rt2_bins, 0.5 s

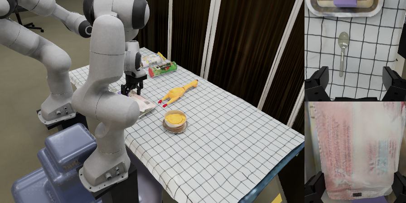R 330 63 49, -10 -9 -99, -100 -1 10, 78. L 278 254 190, 0 0 -100, -100 -8 0, 68. Camera -280 -839 862, 51 60 -62, 77 -64 0

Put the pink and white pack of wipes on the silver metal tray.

0 128 136 117 128 128 128 140 128 128 128 128 128 128 52
